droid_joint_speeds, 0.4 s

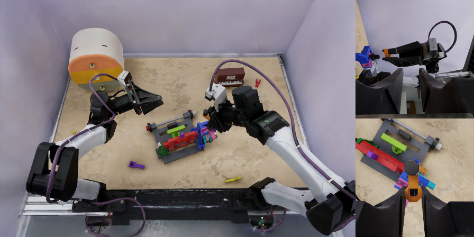R joints 31 62 58 -37 -16 -14, 247 -117 220, 49 60 -63, 78 -62 1, 23. L joints -13 80 36 54 54 -98, 294 74 286, 39 -92 9, -2 9 100, 25. Camera -162 13 966, 49 -1 -87, -1 -100 0

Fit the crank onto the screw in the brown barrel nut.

[0.00, -0.01, -0.01, 0.01, -0.01, 0.01, 1.00, 0.00, 0.00, 0.00, 0.00, 0.00, 0.00, 0.71]
